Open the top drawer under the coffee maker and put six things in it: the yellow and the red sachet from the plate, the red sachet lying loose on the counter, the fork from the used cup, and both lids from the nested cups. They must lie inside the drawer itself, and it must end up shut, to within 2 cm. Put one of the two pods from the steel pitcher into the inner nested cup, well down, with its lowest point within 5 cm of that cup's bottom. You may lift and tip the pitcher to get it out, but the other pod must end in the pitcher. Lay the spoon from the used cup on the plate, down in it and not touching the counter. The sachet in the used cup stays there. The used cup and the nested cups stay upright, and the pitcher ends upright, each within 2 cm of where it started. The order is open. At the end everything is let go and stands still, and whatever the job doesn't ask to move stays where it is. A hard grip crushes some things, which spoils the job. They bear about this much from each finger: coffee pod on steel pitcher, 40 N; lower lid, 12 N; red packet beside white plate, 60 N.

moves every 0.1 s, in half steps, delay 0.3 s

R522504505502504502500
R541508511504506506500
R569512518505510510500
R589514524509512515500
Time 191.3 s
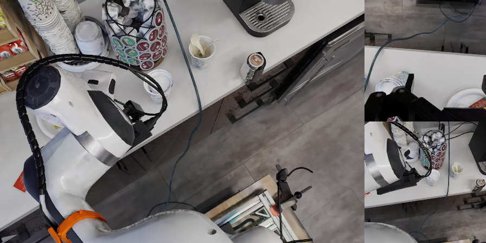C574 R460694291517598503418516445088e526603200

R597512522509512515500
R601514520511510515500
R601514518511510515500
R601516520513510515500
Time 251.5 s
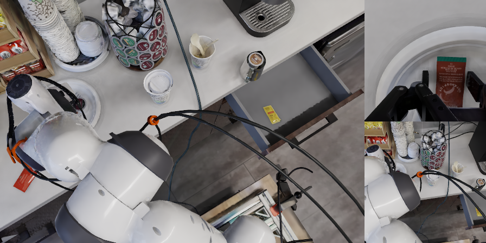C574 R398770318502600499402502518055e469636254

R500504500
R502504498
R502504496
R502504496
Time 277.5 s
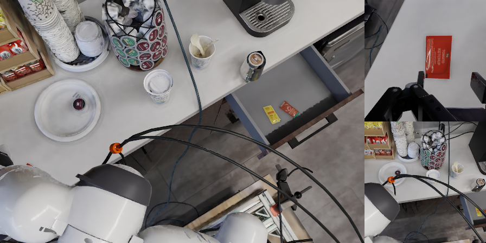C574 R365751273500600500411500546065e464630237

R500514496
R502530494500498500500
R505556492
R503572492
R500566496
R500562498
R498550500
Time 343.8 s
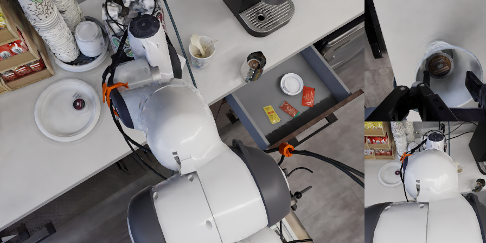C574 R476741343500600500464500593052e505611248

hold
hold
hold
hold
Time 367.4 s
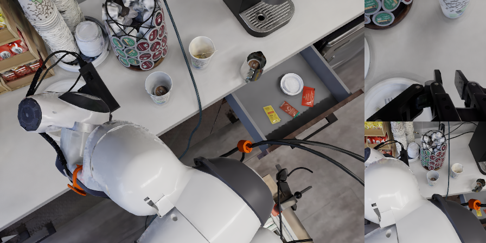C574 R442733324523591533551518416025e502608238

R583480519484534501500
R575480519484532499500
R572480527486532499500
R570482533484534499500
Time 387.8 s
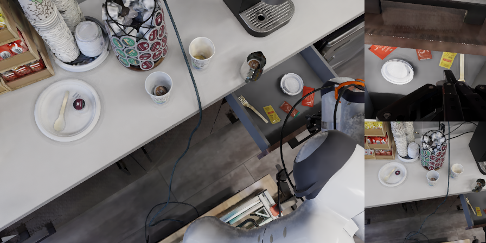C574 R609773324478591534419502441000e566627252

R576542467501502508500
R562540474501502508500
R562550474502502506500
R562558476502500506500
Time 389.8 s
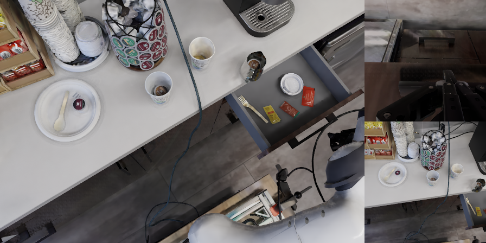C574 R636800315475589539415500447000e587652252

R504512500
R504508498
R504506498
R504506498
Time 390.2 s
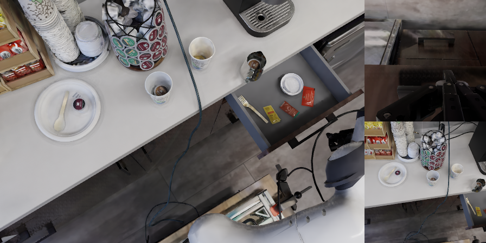C574 R636801316475588539415500447000e587654252

R502506498
R502506498
R502504498
hold
hold
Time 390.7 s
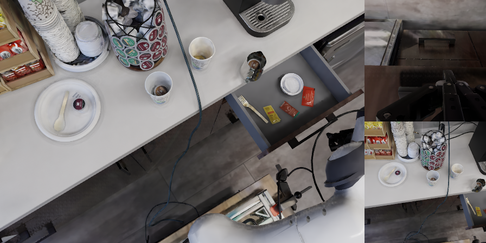C574 R636802316475589539415500447000e587655252

R491498513
R480498529
R469498546
R463500554
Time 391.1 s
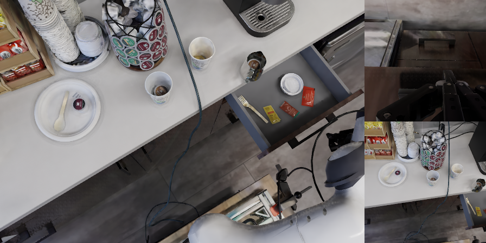C574 R636802316475588539415500447000e588655253

R456502565
R447502577498504502500
R445500583498506504500
R438500590498506504500
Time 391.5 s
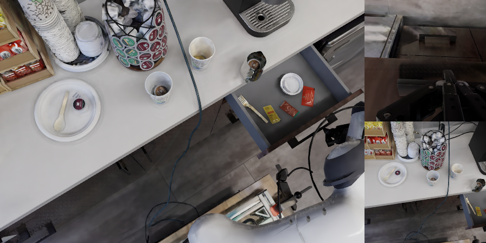C574 R633802322475588540416501445000e586655255

R438502592498506504500
R440502588498506504500
R440502588498506504500
R440502588500506504500
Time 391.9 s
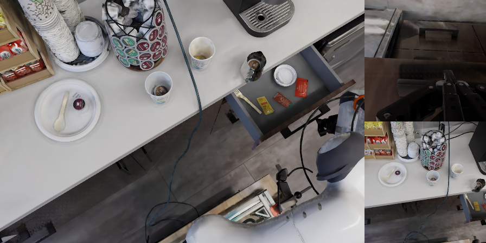C574 R626802333476589540417502445000e584656259

R442502587500506504500
R442502589498506504500
R440502590498506504500
R442502589498506504500
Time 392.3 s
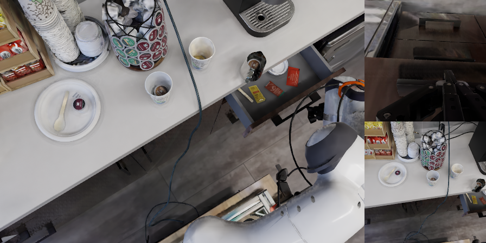C574 R618802345475588540417502445000e580658265

R442502591498506502500
R442502591498506502500
R444502587498506502500
R449502579498504502500
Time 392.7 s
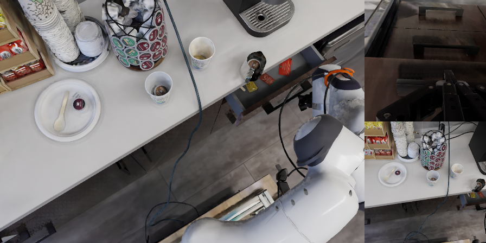C574 R610802357475588540416501445000e576661270

R458504567
R467504554
R475504543496504502500
R482506533496504502500
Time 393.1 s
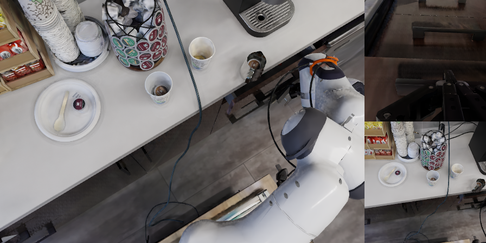C574 R603802369475588541416501445000e572663275

R486506527494504502500
R489504519494504502500
R489504517494504502500
R485502517
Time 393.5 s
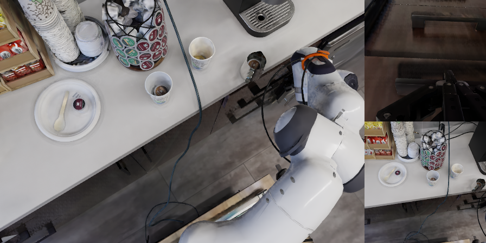C574 R600802374475587541416501446000e569666278

R485502519
R483502521
R483502521
R485502517
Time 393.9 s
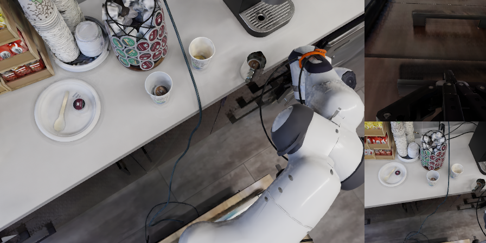C574 R599802376475588541416501446000e568667279

R487502511
R490502507
R492502503
R492502503
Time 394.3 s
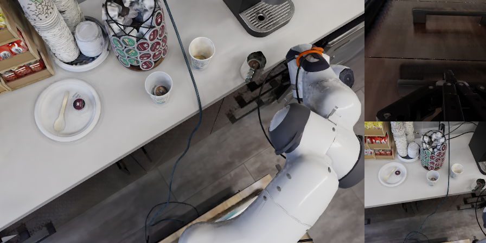C574 R598802378475588541416501446000e568668279

R492500503
R492500503
R492500503
R492500503
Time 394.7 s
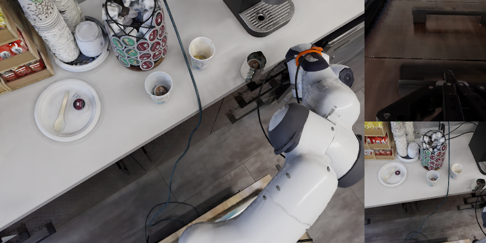C574 R598802378475588541415501447000e567668280

R492500503
R492498503
R492498503
R492498503
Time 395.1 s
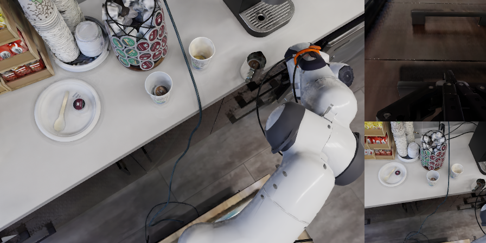C574 R598803378475589539415500447000e566668280

R501484488
R510470473
R524438445502500500540
R537406418502500500540
R541372398502500500540
R530392408502498500540
R518380403502496500540
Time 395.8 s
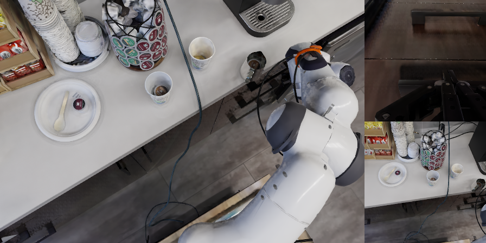C574 R599799377476589539415500448013e567664279

R506378400500496500540
R505368394500496498540
R504380400500498498538
R504394404500498498529
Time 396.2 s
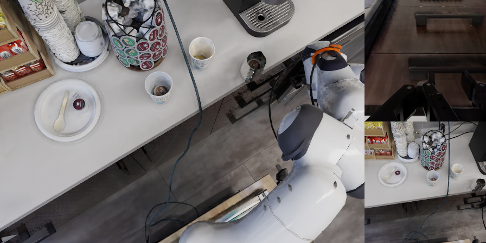C574 R604784369475588540415499448050e568650272

R503432420500498498519
R502464434500498498510
R501486448
R503496456
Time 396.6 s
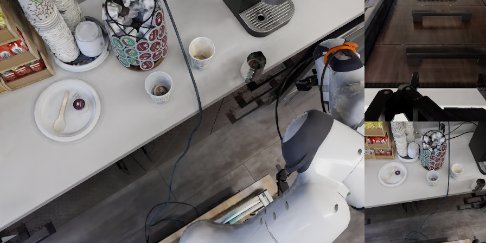C574 R605768361474588540415498448088e565638266

R507496460
R510494465
R510490471
R509490479
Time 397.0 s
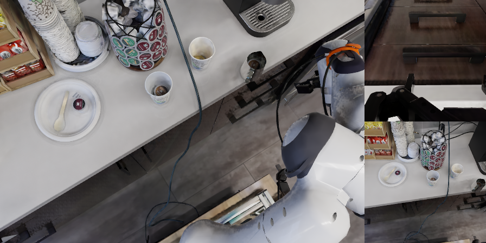C574 R604767359473588539415498448088e564635263

R505494488
hold
R498502504
R500504506
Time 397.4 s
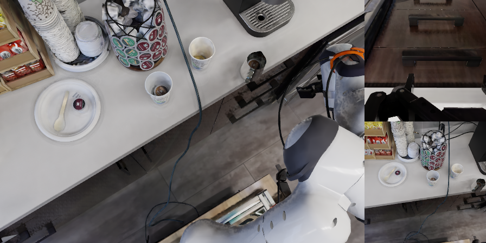C574 R605766354474588540415499447088e564633262

R499504508
R499504508
R500504506
R500504506
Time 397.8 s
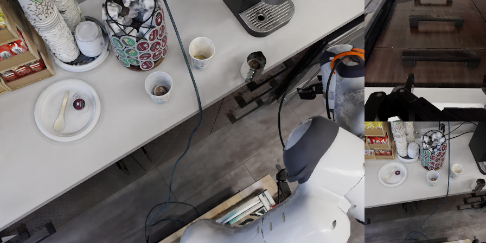C574 R605766354475588540415499447088e564632261

R502504504
R502504504
R502504502
R502504502
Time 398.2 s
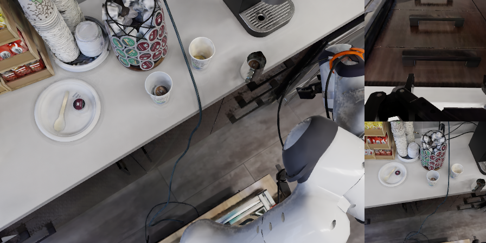C574 R605766354475588540415500447088e564632261

R502504502
R502502504
R504502504
R504500504
R504500504
R502500504
hold
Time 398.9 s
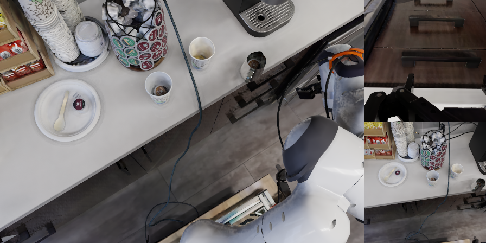C574 R605766354475588540415500447088e564632262

hold
hold
hold
hold
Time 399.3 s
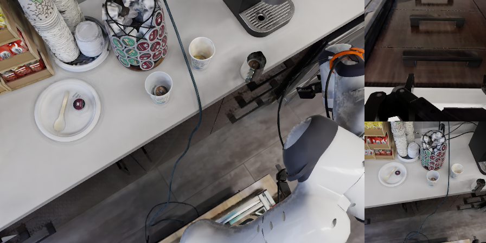C574 R605766355475588540415500447088e564633262

done
